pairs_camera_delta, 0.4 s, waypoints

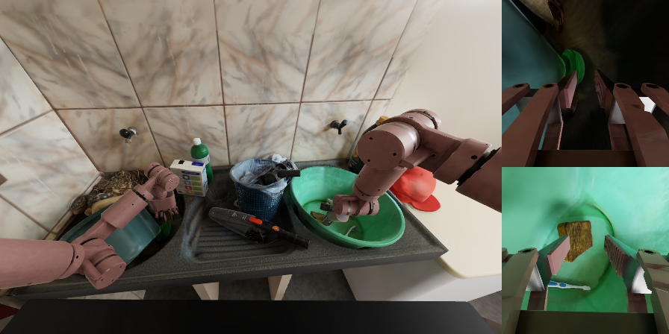R 338 214 797, 0 32 95, 36 -88 30, 49. L -385 240 802, -18 70 70, 93 -11 35, 26. Base. Camera 716, 0 -77 -63

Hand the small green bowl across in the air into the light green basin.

R: position x=+2 y=-69 z=-95 rotation rx=+0.2 ry=-0.1 rz=-0.2 grip=+2 | L: position x=-16 y=+44 z=+35 rotation rx=-1.0 ry=+4.5 rz=-2.0 grip=-1 | base forward=+0 left=+0 turn_left=+0.1
